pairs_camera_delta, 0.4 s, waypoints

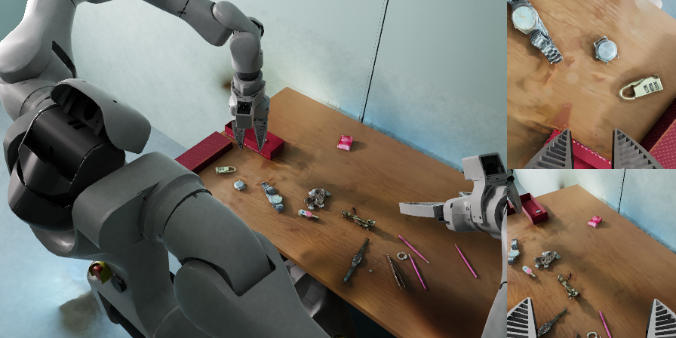R 361 67 984, -17 -1 99, 97 -16 16, 119. L -7 -67 1338, 2 66 75, -99 -8 10, 42. Camera 983, 0 -70 -72

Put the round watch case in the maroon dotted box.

R: position x=+0 y=+0 z=+0 grip=+1 | L: position x=-28 y=+50 z=-48 rotation rx=-2.8 ry=-20.0 rz=-19.8 grip=+2
